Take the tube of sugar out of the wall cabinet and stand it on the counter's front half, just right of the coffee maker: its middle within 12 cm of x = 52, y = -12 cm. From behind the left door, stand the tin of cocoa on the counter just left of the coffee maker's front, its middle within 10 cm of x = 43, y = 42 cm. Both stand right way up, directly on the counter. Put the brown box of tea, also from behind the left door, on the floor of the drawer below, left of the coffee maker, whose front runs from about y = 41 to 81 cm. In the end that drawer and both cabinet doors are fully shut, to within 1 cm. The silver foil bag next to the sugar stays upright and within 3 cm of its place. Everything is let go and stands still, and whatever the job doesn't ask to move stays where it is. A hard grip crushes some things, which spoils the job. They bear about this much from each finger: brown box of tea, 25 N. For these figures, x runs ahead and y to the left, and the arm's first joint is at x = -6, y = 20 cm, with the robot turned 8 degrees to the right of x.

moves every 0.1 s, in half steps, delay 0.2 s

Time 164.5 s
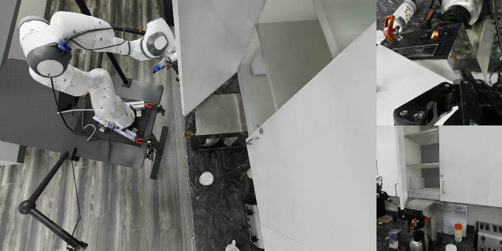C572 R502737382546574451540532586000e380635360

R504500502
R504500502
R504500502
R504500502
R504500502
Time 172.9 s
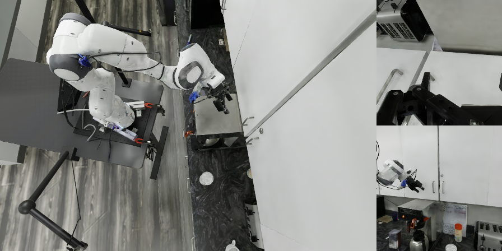C572 R549721343558569457529532590088e405634359

R490498497
R496500500
hold
R503502504
R503502504
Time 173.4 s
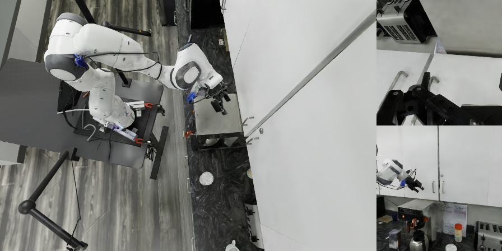C572 R547721342557569456530533590088e403634358

R504502505
R504500505
R504500505
R504500502
R504500502
R504500500
R504500500
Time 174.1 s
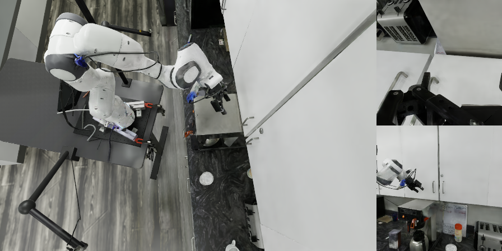C572 R547721342557569456530533590088e403634359

R504500500
R504500500
R504500500
R504500500
R504500500
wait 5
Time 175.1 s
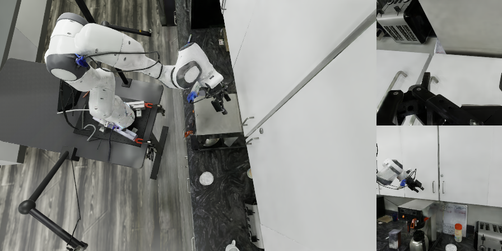C572 R547721342557569456530533590088e404634359

done
